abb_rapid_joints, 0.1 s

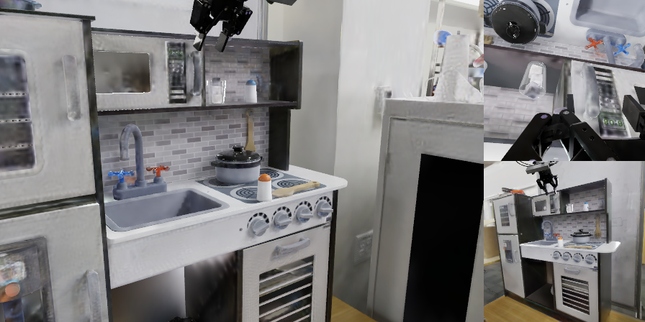R joints -1 12 5 -99 8 142 -16, 744 54 339, 53 12 -84, -23 97 0, 59. Camera -2 473 273, 81 -55 -21, -56 -83 0
MoveAbsJ [-1.4,11.7,4.8,-99.4,7.5,142.5,-15.9], vmax, fine, tool0;
g_MoveTo 59.4;

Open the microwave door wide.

MoveAbsJ [-1.5,11.9,4.8,-99.1,7.8,142.6,-16.2], vmax, fine, tool0;
g_MoveTo 60.1;
